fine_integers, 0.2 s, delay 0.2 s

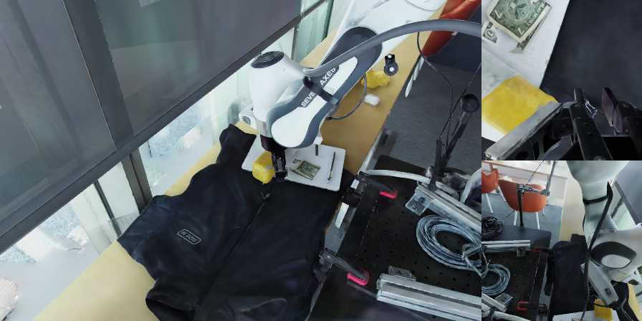R 550 -22 100, -13 -10 -99, -58 81 -1, 25. Camera 298 551 747, 40 -60 -69, -83 -55 0
54974,-2194,9987,9092,-28475,838,2476

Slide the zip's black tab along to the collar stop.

56261,604,9493,4137,-30484,2180,2958
